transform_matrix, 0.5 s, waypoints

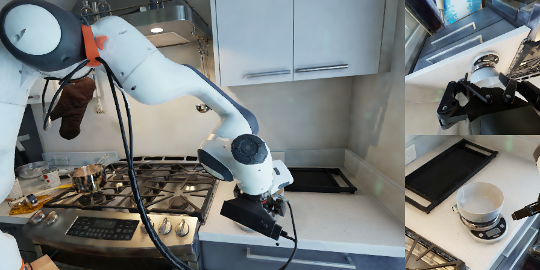R 580 -310 127, 59 22 -78, -12 98 19, 89. Camera 14 -577 523, 74 63 -23, 63 -77 -9
matrix: -0.798 -0.115 0.592 0.580 0.022 0.975 0.220 -0.310 -0.603 0.188 -0.775 0.127; gripper: 0.089

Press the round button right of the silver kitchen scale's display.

matrix: -0.799 -0.115 0.590 0.578 0.024 0.975 0.222 -0.309 -0.601 0.191 -0.776 0.128
